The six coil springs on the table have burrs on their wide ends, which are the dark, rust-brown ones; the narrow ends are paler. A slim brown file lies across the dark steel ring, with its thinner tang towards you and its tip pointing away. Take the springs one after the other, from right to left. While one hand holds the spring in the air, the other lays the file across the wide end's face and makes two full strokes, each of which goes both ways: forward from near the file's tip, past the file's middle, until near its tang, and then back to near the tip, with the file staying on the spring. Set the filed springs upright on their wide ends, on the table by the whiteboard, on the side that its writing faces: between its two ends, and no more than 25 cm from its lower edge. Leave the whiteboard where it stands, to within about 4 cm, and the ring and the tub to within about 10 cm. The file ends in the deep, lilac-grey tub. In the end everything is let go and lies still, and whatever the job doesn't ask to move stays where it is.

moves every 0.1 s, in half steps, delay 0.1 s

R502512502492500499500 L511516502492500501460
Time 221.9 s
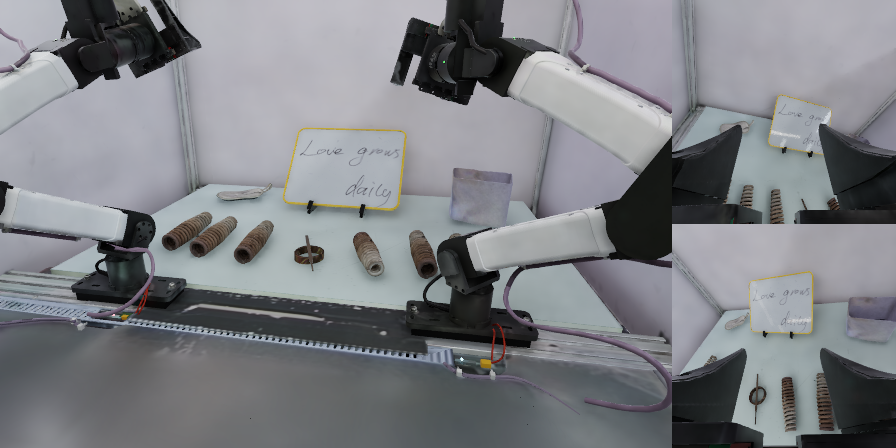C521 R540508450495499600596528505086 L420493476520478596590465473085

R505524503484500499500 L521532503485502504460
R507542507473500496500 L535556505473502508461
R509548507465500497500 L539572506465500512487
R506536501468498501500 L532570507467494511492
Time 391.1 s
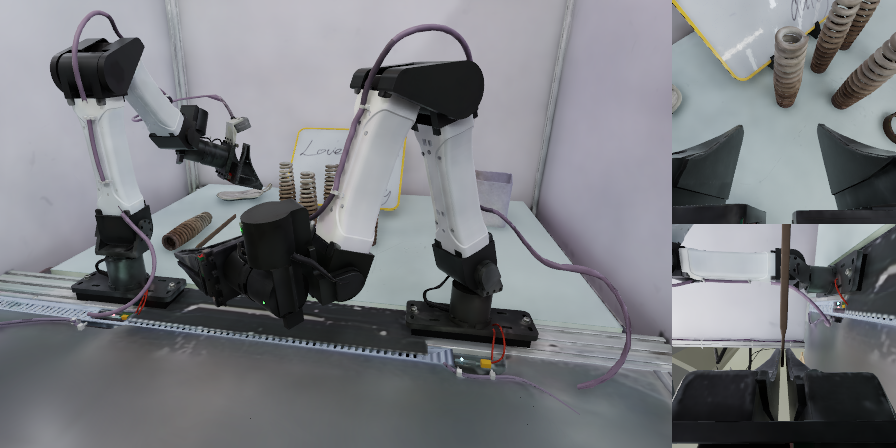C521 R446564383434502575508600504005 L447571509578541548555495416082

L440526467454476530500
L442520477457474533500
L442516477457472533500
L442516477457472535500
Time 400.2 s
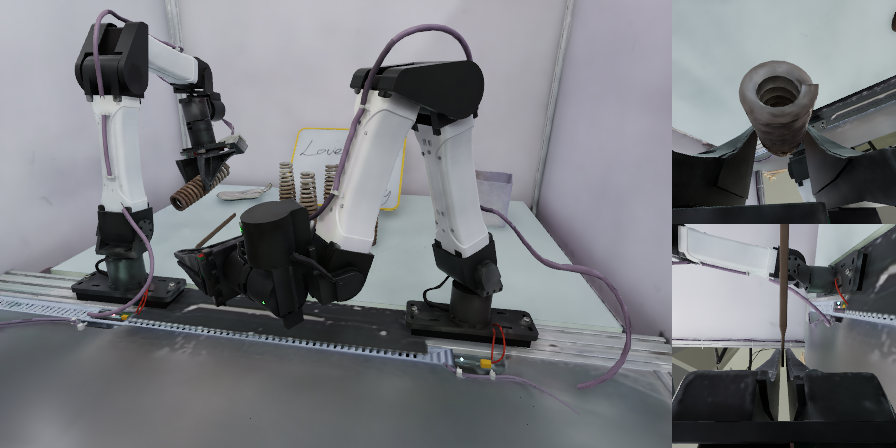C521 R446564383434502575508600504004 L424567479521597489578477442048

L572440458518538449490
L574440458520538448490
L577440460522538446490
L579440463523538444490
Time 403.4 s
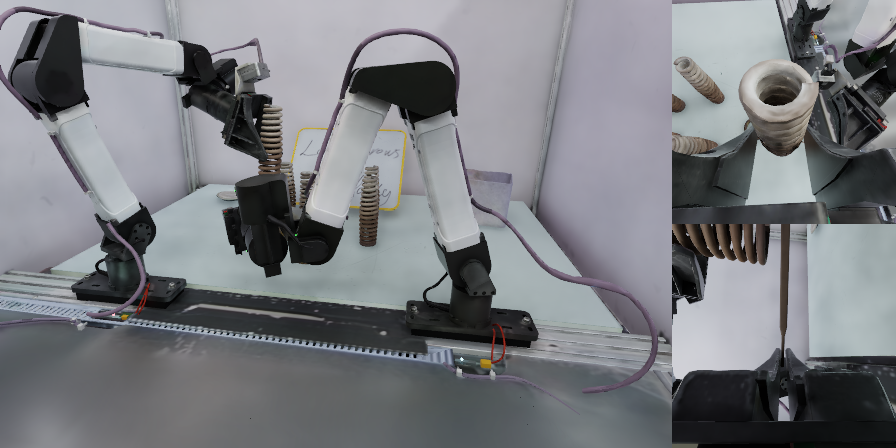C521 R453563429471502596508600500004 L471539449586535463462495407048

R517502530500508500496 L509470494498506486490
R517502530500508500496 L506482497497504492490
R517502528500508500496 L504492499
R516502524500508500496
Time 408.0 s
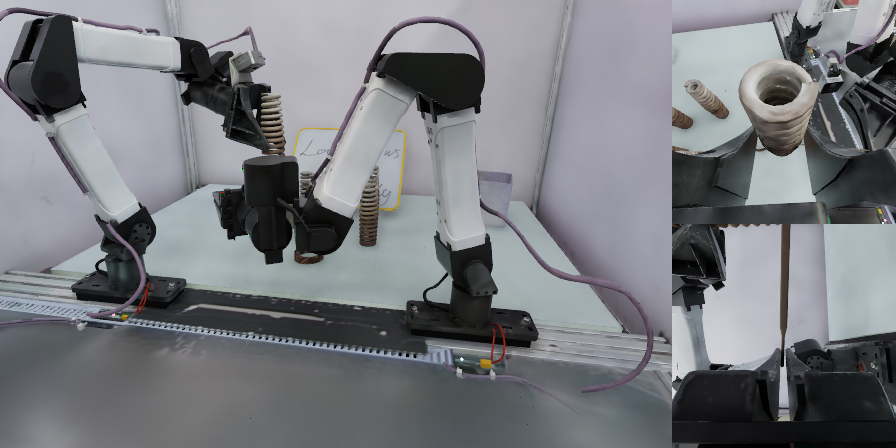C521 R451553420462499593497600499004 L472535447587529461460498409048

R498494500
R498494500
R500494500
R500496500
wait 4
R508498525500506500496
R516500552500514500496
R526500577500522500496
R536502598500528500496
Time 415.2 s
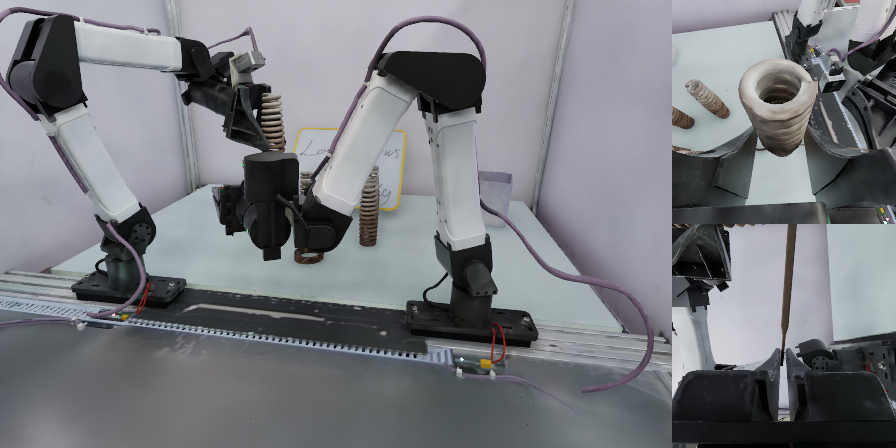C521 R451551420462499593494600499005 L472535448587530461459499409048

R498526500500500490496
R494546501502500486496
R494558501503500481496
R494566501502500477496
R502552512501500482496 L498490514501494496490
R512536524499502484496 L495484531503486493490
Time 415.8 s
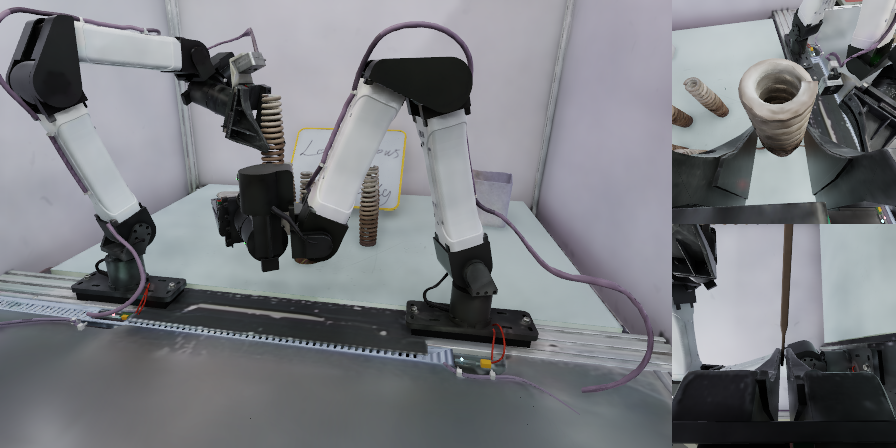C521 R450557420463500593500600500005 L472536448587531461460497409048

R525526543496504486496 L487478559507476491490
R537520557494504485496 L481472582512466486490
R539514557494504489496 L482472576514470486490
R548508559492502489496 L483478572518472485490
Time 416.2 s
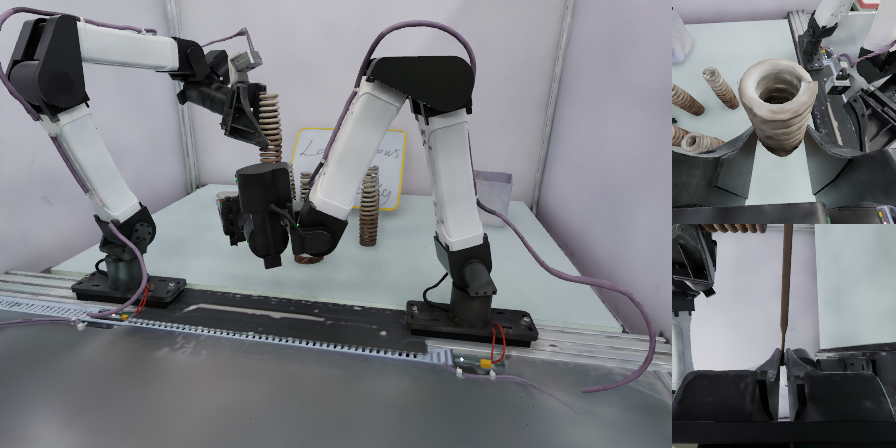C521 R453556427468502595501600499005 L469534457592529474473499404048

R552514561490502487496 L484490565516476487490
R560518570488502486496 L481500572514472488490
R549520555488500488496 L485502559513478490490
R549522551486500488496 L487510557513478492490
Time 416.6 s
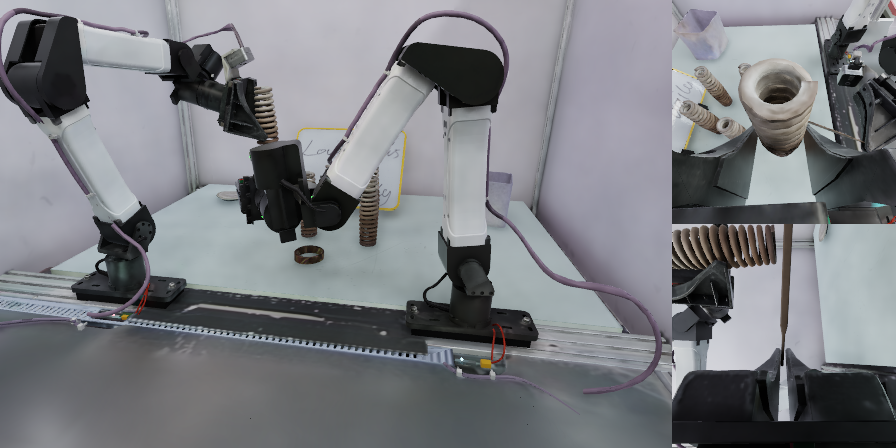C521 R460550437473504596499600496005 L466533467596526487486503401048

R548528549484498486496 L489516556515478492490
R560526561484502486496 L486526565517474491490
R552526548486500488496 L487520557515476494490
R552528544484500488496 L492520554519476493490
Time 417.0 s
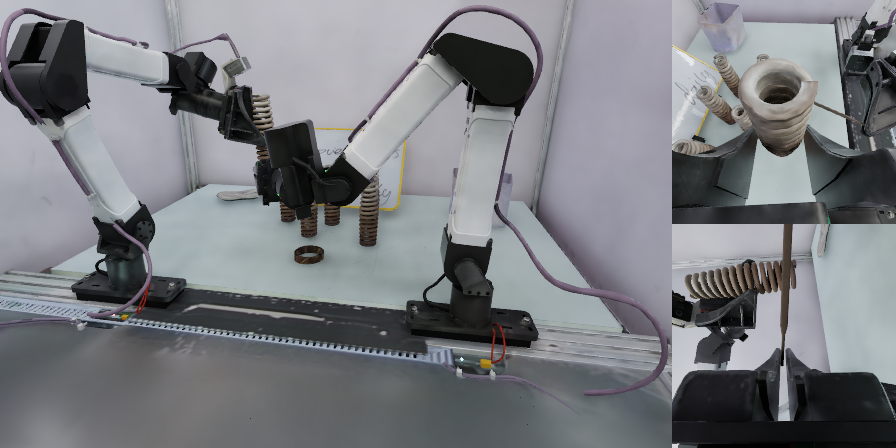C521 R467546446476507597498600492005 L464538473597525497496503400048

R552532544482498487496 L496520551521478493490
R562526559480502487496 L493534556519474491490
R552524544482502491496 L492522550517478493490
R547520541481500493496 L494522552519476493490
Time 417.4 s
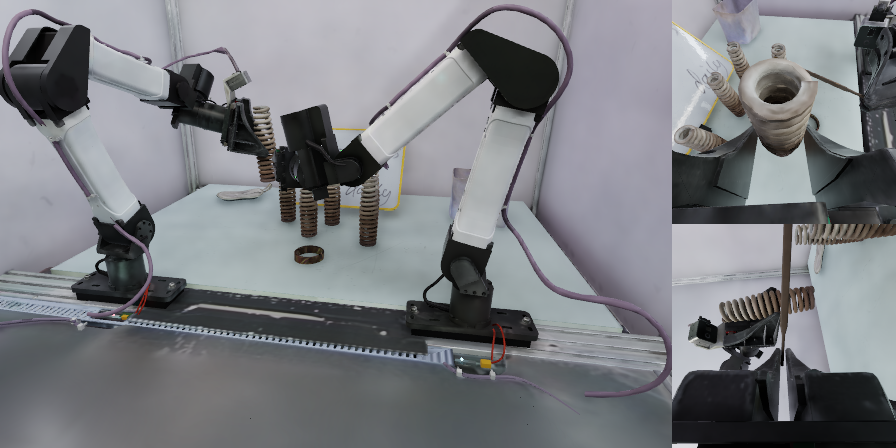C521 R476544455481512597499599487005 L464545478597524505504504400048

R545516540479500493496 L496524551521476493490
R555504554477502498496 L496542553521474493490
R545496543482502501496 L495532545517478493490
R542498538480500501496 L498532549519476493490
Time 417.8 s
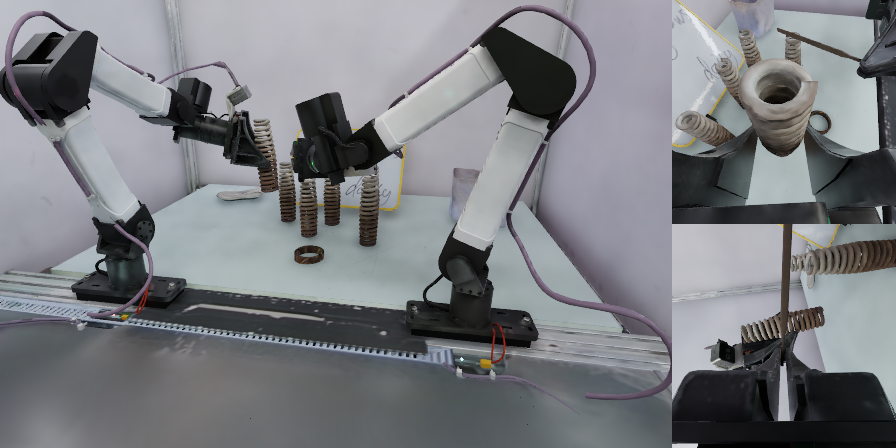C521 R484542463485518597499598481005 L463552481596523513512505401048

R544504538478500499496 L498534551519474493490
R556500550476502502496 L498548553519472495490
R549500539480502503496 L497536545515476496490
R546500533480500503496 L499536547515474496490
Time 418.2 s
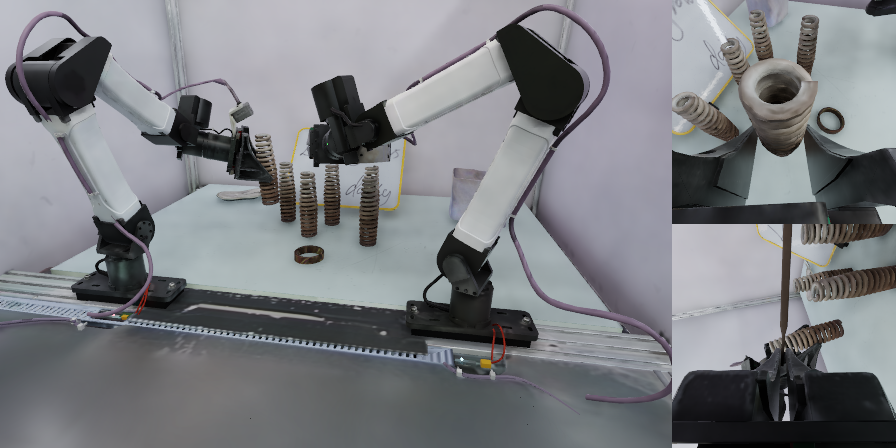C521 R492539470489524596497597475005 L463562485595524521521504402048

R546502533478500503496 L501538546517476495490
R558496546477504506496 L503552546515474496490
R550496535481504505496 L502540538514478496490
R547498529479500507496 L502524536514482498490
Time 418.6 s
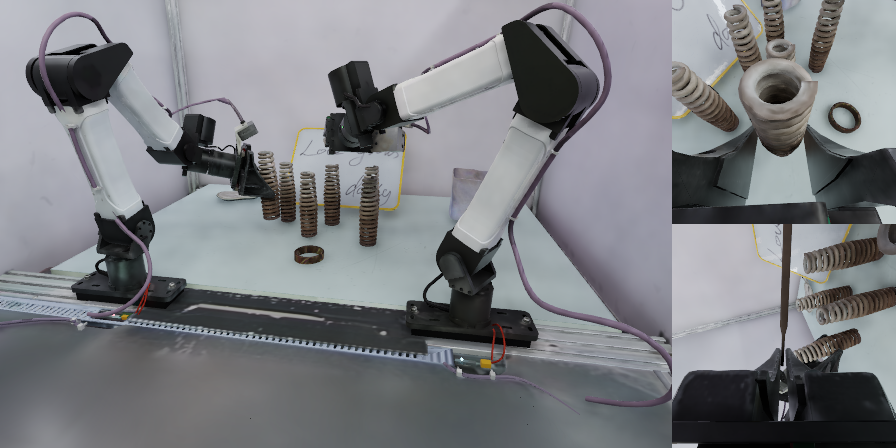C521 R500536478494530595495595469004 L463574488592527528529501404048

R547502529477500508496 L502506538516486498490
R563496541475502510496 L504508538514488498490
R550498533479502509496 L503506532512488498490
R543506530477500508496 L505502530510490498490
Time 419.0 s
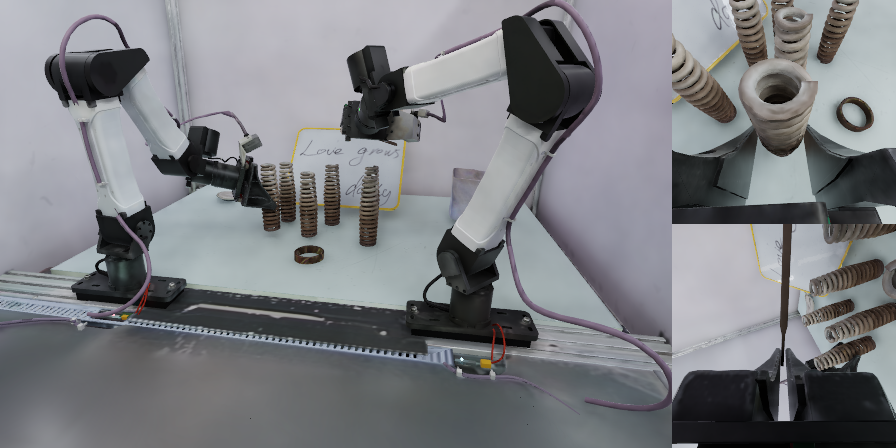C521 R510531484497535594490593465004 L463580490591530530532498405048

R541518532473500508496 L507494529512492498490
R557516542471502509496 L507498531510494498490
R550516533475502508496 L507492531512494498490
R547514529475500510496 L507484533514494498490
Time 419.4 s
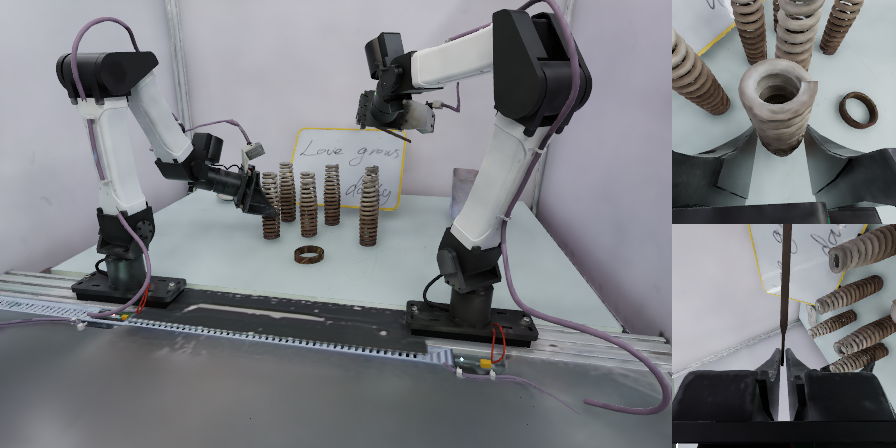C521 R519529491500542591486590458004 L463583491590532530533495406048

R545516529473498510496 L504488528512492498490
R557512540471502511496 L504494528510492498490
R549514531477502510496 L504494526510494498490
R546518525477500510496 L502494524510494498490
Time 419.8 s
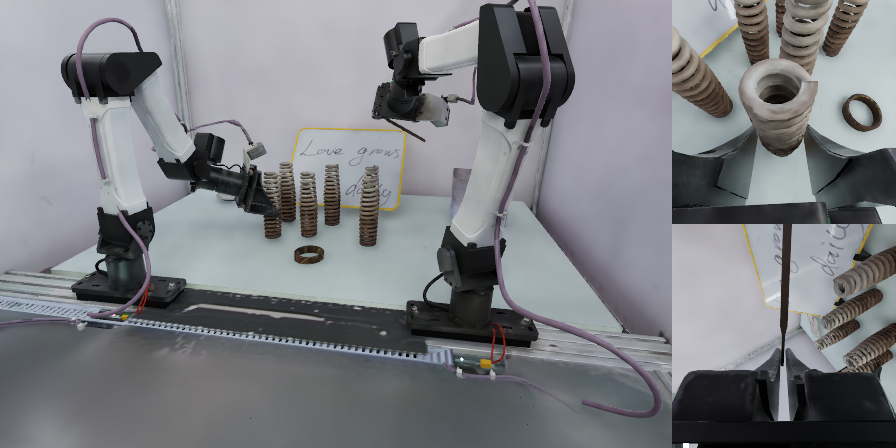C521 R529527498502549587481586452004 L464583492590532530533496406048

R548520523475498510496 L501494518510494498490
R566514536474500512496 L501494516510494500490
R553514528477500510496 L501494516510494500490
R548520523476498512496 L499494516510494500490
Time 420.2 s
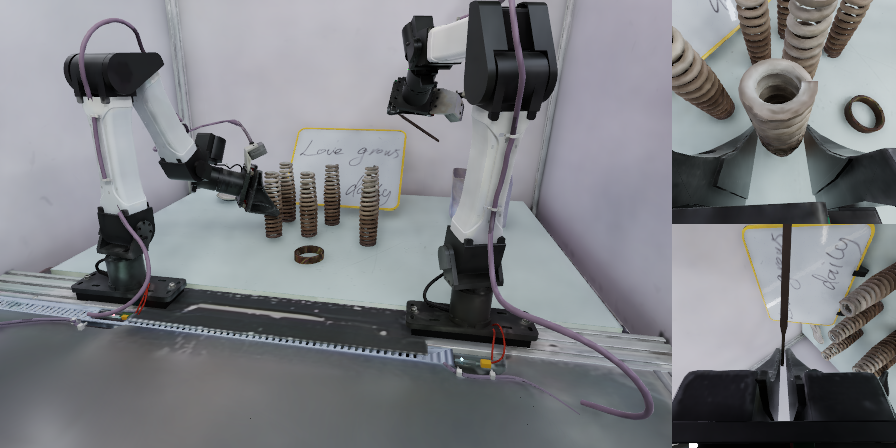C521 R539526505504555583476581447004 L464583492590532530533496406048

R548524519474498514496 L498494514508494499490
R563520528474500516496 L498494512508494499490
R556520522478502514496 L499494508506496499490
R555526516476500516496 L501494504
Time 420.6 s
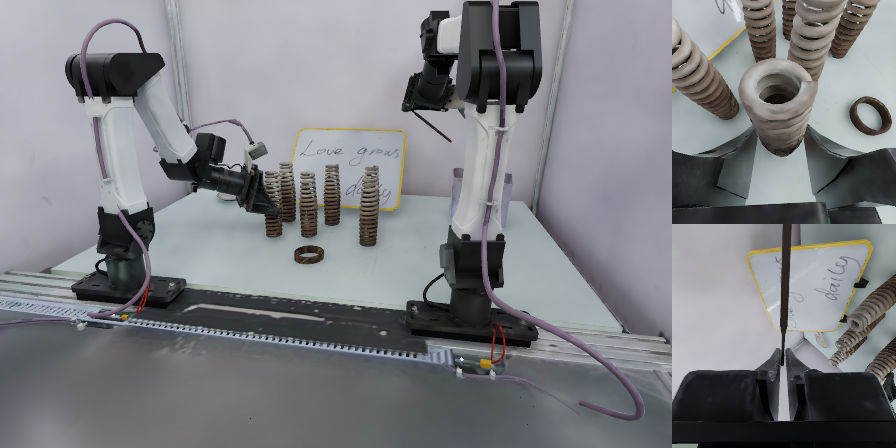C521 R549525510504561579471576442004 L464583494589531533536498407048

R553530514475498518496 L502494500
R566526522475500522496 L502494498
R557528515478500518496 L501496496
R554538508477498520496 L501498496
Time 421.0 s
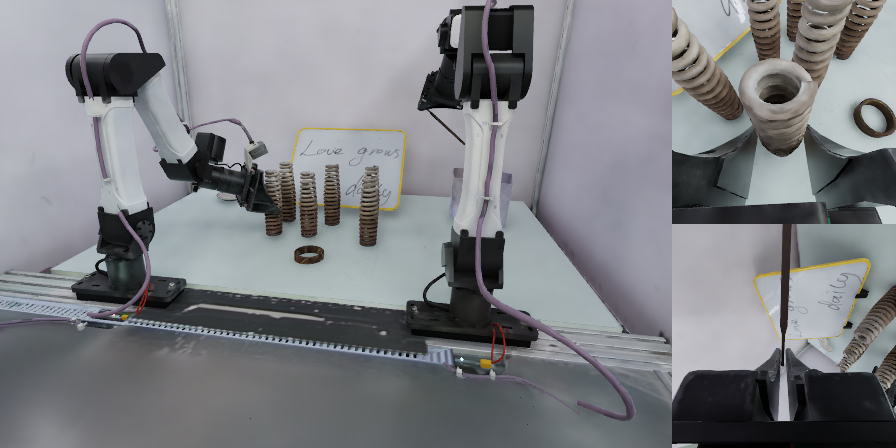C521 R560526515504567574465571438004 L464582495589531534536500407048

R551542504475496524496 L501498494
R564540510476498528496 L501500494
R556538505479500524496 L501498496
R550550496478500528496 L501498496
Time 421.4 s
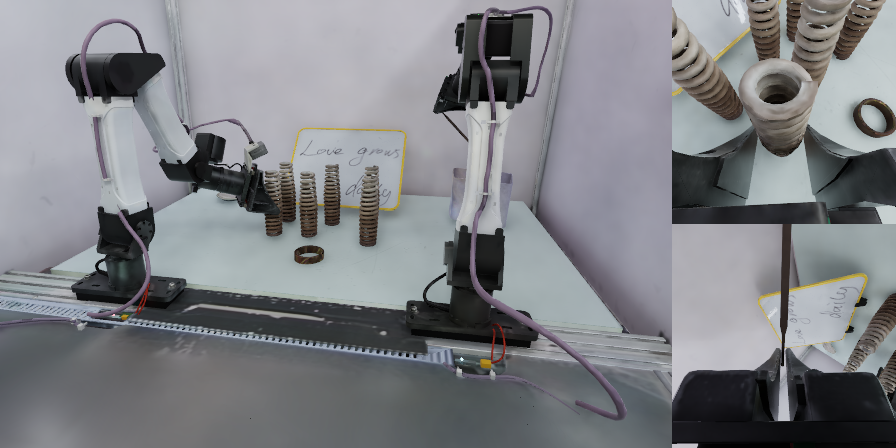C521 R571529519500572569459563435004 L464583495589531534536499407048

R543556489477498532496 L502496498
R556558493477498536496 L502496498
R547552491481498531496 L502496498
R546560487479498536496 L502496498
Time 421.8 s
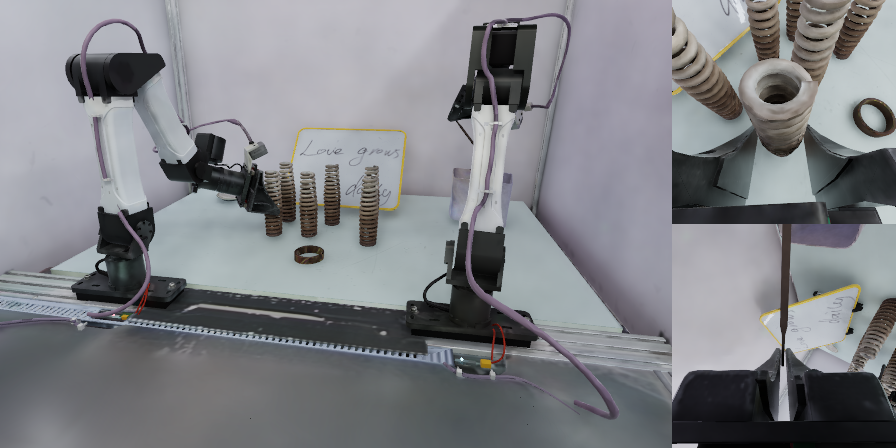C521 R580536520495577564452554431004 L464583495589531534536499407048

R536562482482496539496 L502496498
R541562488483496545496
R549574488485496545496
R545574491488496542496
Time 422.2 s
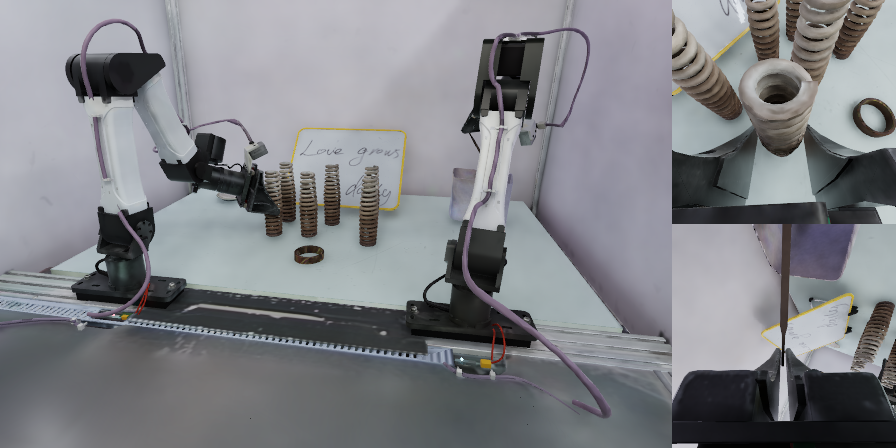C521 R589544521485579559445543428004 L464583494589531534536499407048

R531568489492494538496
R517550491495494535496
R505528493498494529496
R501522492499496522496
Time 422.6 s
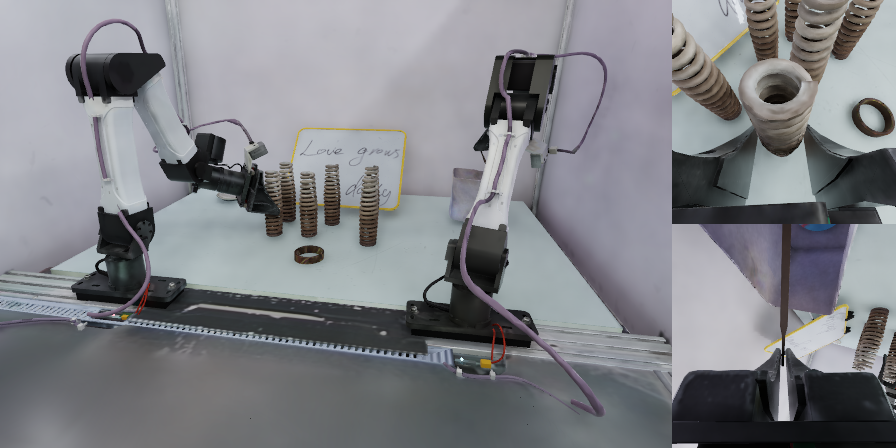C521 R596554521476579556442535427004 L464583494589531534536499407048

R496522490499496518496
R496526488499498518496
R500532490497498517496
R500540488495500517496
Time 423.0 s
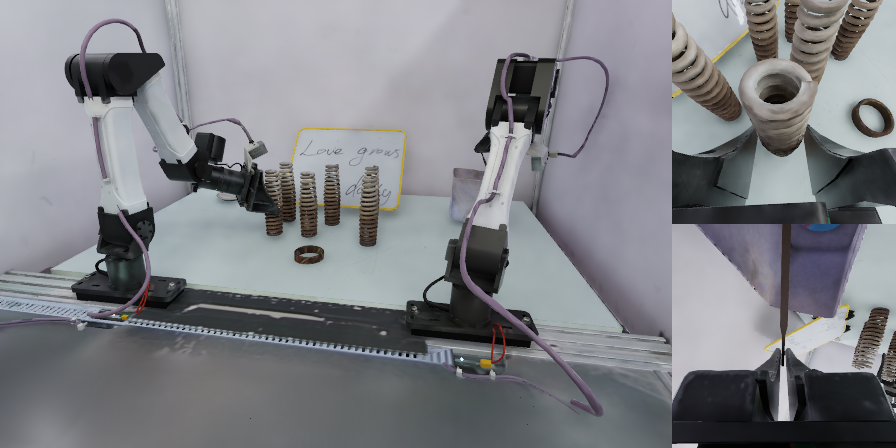C521 R596555521475578557442535426004 L464582494589530534536499407048

R502538488495500517496
R502542488495500517496
R502542486495500517496
R500538486495500517496
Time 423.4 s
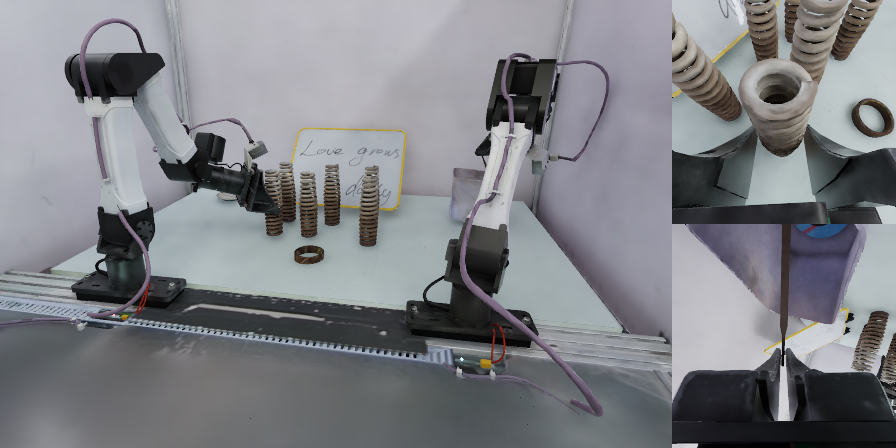C521 R597557521475578557443536426004 L464582494589530534536499407048

R498534486495500517496
R496528486495500517496
R494526487495500517496
R494526485495500519496
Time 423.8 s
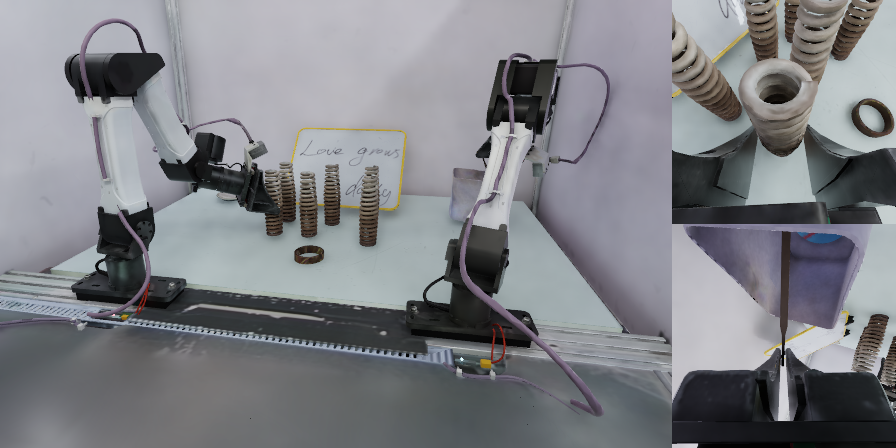C521 R597558522476578558443536427004 L464582494589530534536499407048

R494526485493500519496
R494522487495500517496
R496512490496500511496
R493506493497500509497
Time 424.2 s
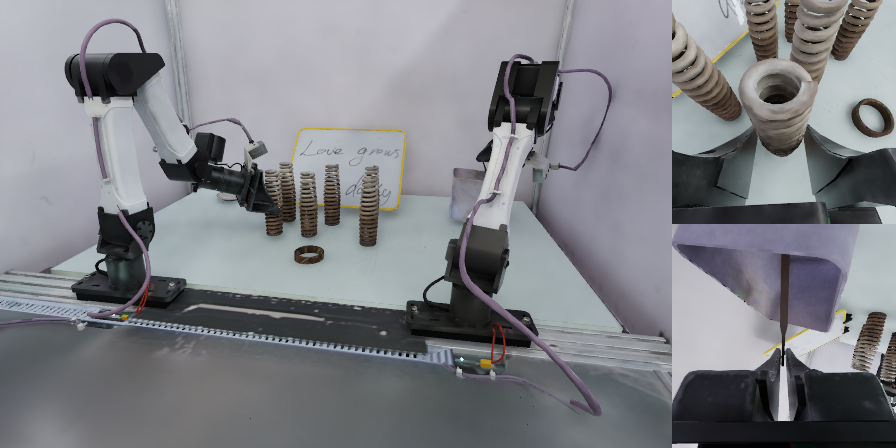C521 R597561520471577557441532426004 L464582494589530534536499407048

R493504495497500505496
R493504497
R498502498
hold
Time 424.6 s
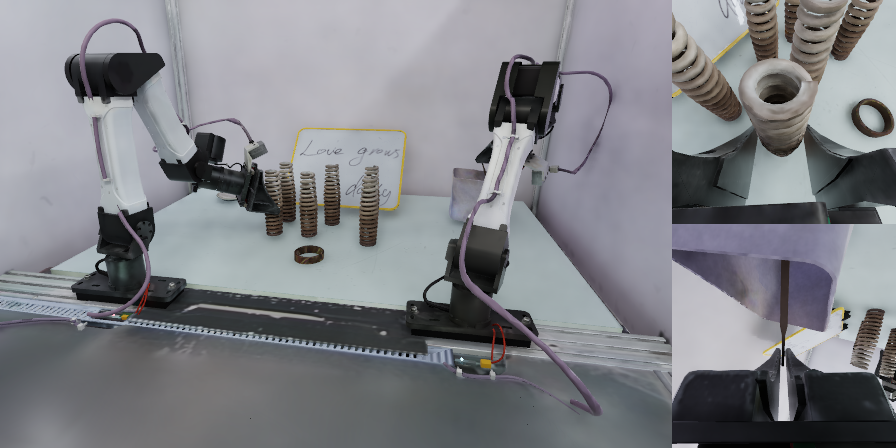C521 R597561520469577556440530426004 L464582494589530534536499407048

hold
hold
hold
hold
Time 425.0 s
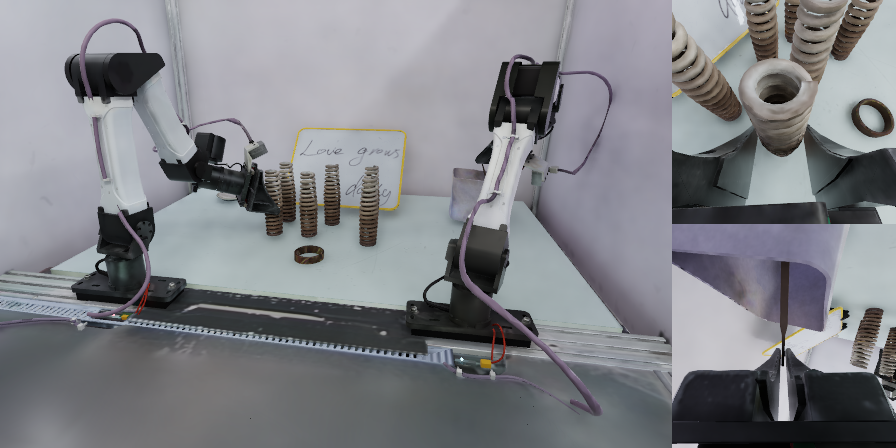C521 R596561519469577555440529426004 L464582494589530534536499407048

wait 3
R500496502
R500496502502500498521 L498500500500500500535
R502496502502500498521 L500500500500500500535
R502496500502500498518 L500500500500500500533
R502496500 L496512501
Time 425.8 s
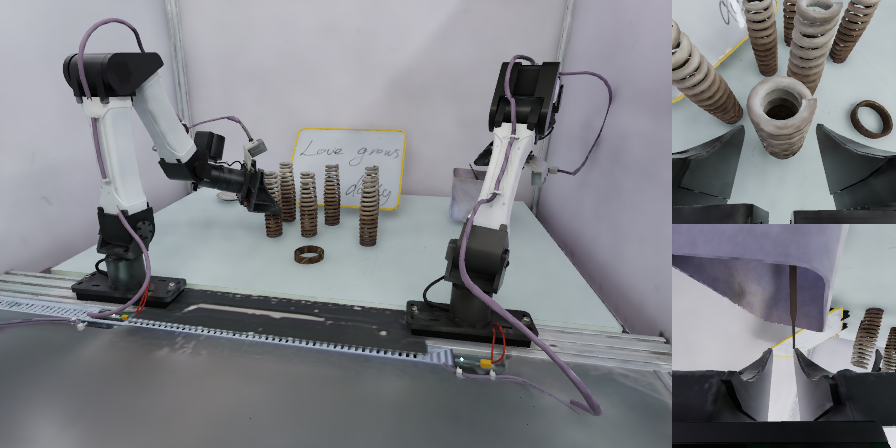C521 R596561519469577555440529426024 L465580494590528534534502406082

L496520499493496505500
L496520499493496505500
L496520499493496505500
L496520499492496503500
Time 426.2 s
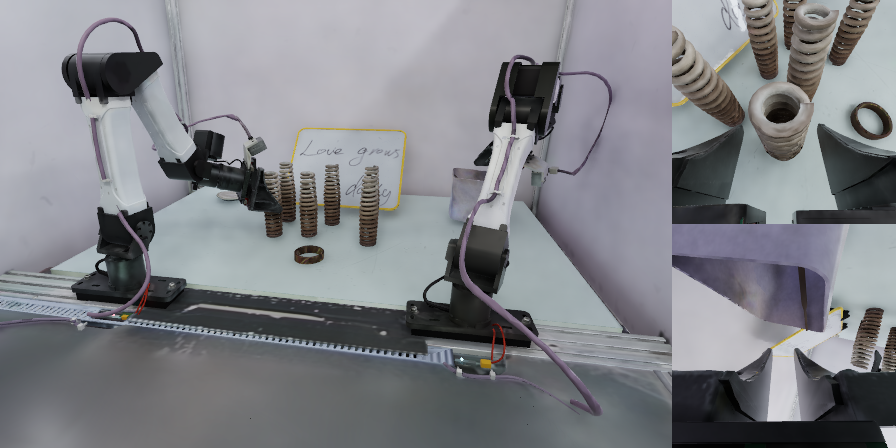C521 R596561519469577555440529426024 L465580494590527533534502406082

L494520501492496503500
R499474492 L477510494494498503500
R496452485 L461498486
R490426475 L444480477
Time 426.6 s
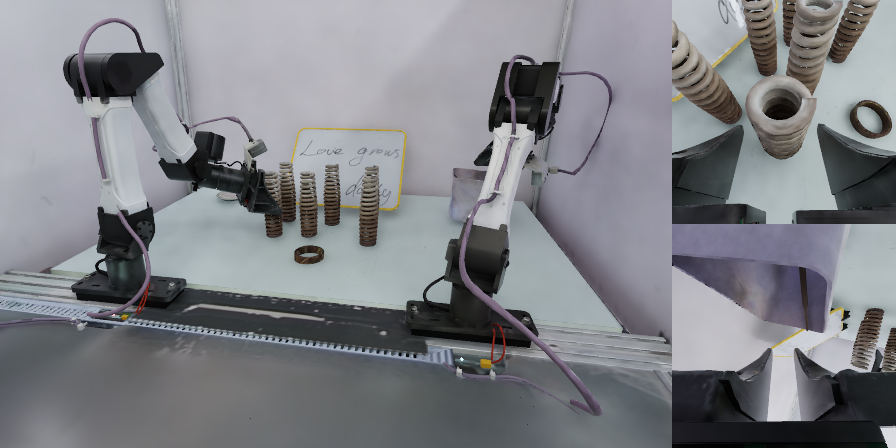C521 R596561519469578555440529426024 L463582494589530533535499407082

R487404470 L438466467
R487396468 L445464458
R486400466 L457476456500508500500
R489418467 L471494456496508501500
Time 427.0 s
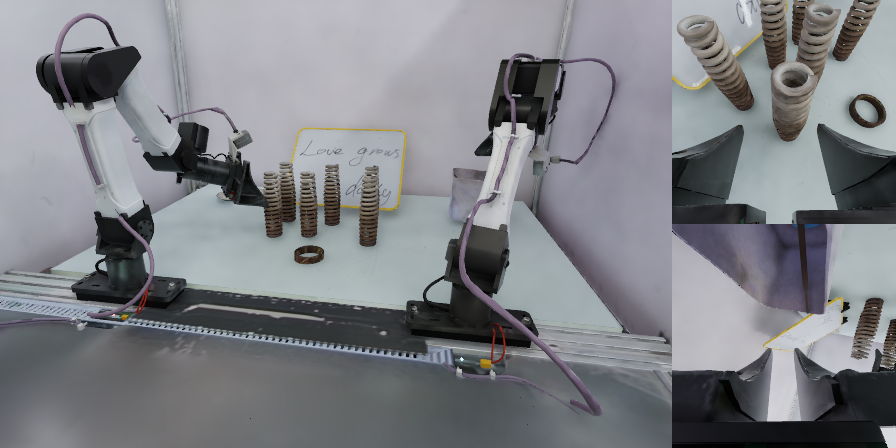C521 R595551518469577556440530426024 L454574493588529538539502408082

R491434469 L477502459494508501500
R491444471 L482502462494508501500
R494448473 L481498467496508501500
R496452474 L483496470498508498500
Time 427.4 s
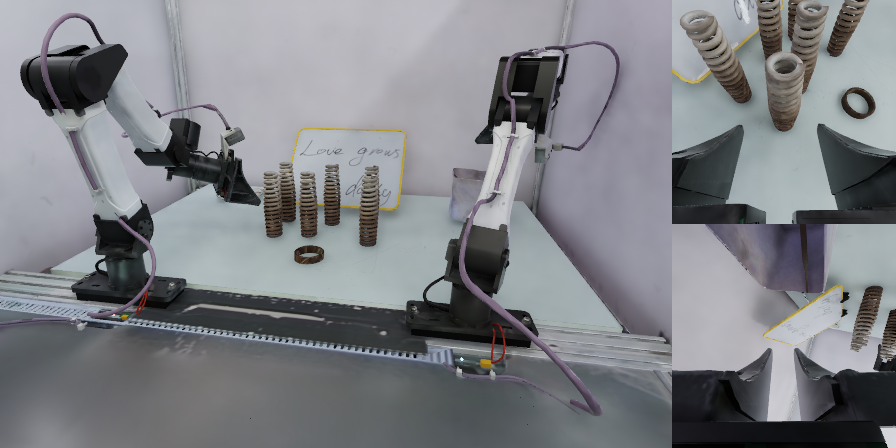C521 R594545516469577556440530426024 L451574490588531536538500408082

R496460476 L486494474500508498500
R497462478 L488492476502506498500
R499460478 L488490478502506498500
R499466480 L490490477502506498500
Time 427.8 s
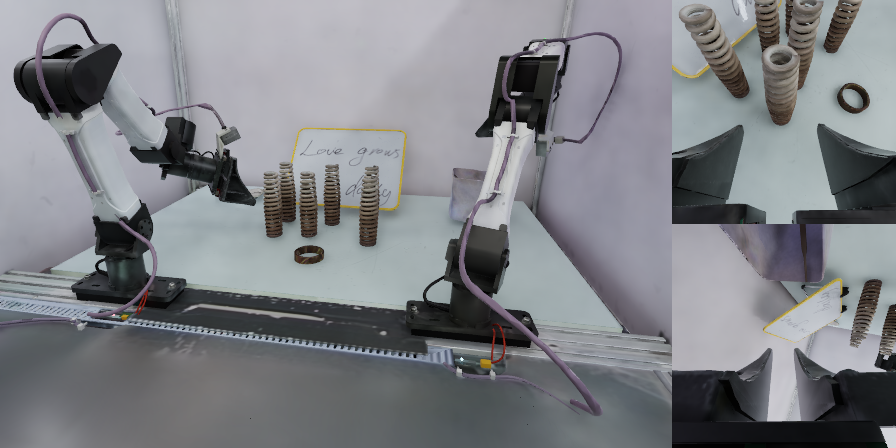C521 R594541514470577556440530426024 L449573488588531536538499407082

R501476482 L493494481502506498500
R502486486 L495498483500506498500
R502490488 L498498486502506498500
R502492489 L498496486502506498500
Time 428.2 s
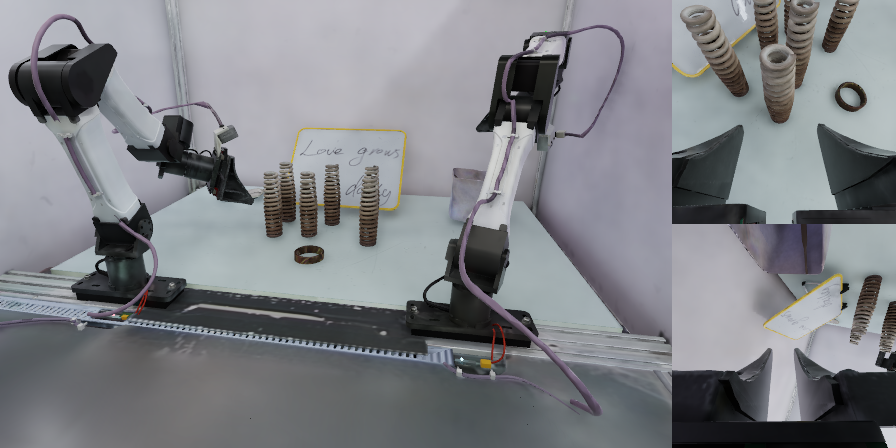C521 R593538513470577556440530426024 L449573487588532535538499407082

R502494489 L498494488503506495500
R503494491 L498494488503506495500
R501496496 L498494490504504497500
R500496498 L501500492
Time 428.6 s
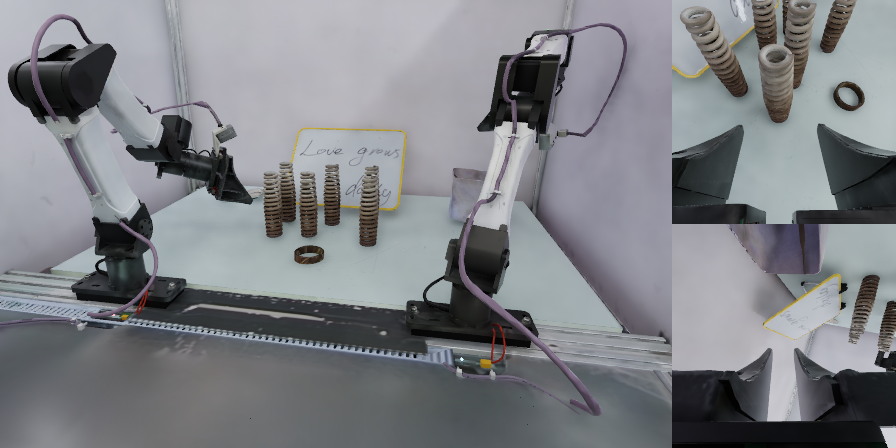C521 R594538512470577556440530426024 L448571486589530534536500407082

L501504494
R498504500 L501506496
L500504498
R498504502
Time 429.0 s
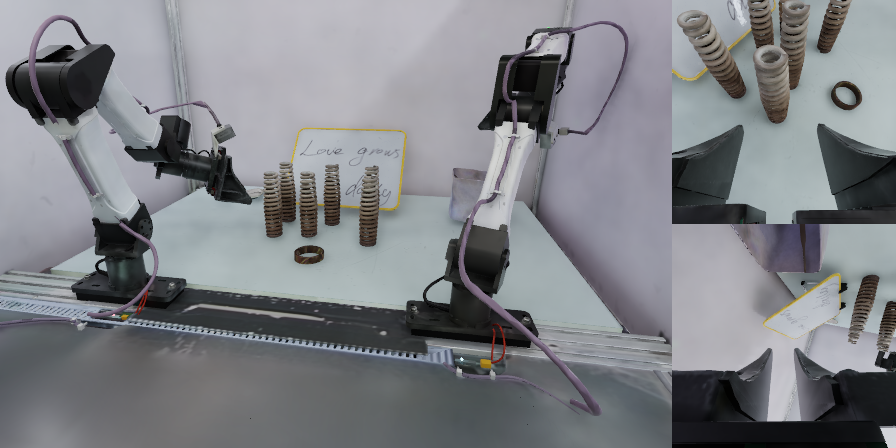C521 R594537512470577556440531426024 L449572485589530534535500406082

R498504502
hold
hold
hold
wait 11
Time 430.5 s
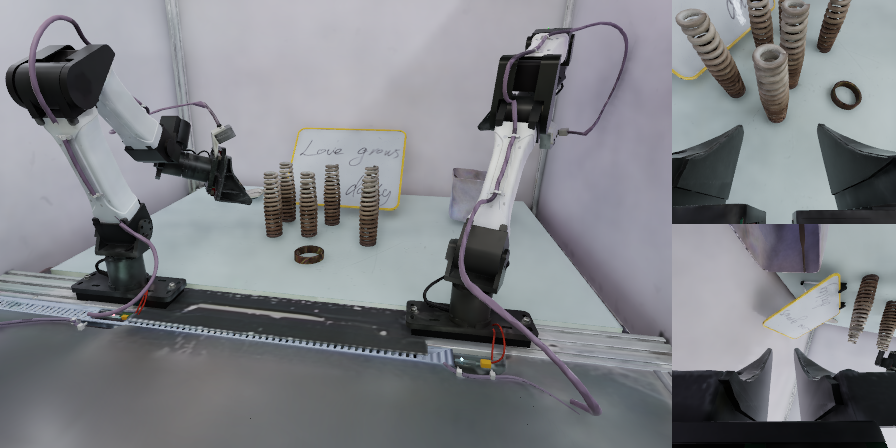C521 R594537512470577556440530426024 L448572485589530534535500406082

done
